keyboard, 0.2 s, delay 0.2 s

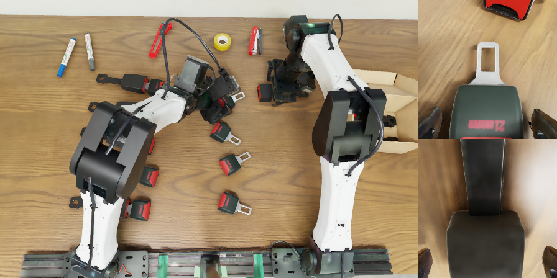R 217 763 419, -18 98 -3, 6 -2 -100, 84. L 68 769 384, 63 72 30, 43 -1 -90, 72. Camera 788, 3 94 33, 100 -3 0

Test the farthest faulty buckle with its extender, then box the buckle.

R> x4 L> f1 x4
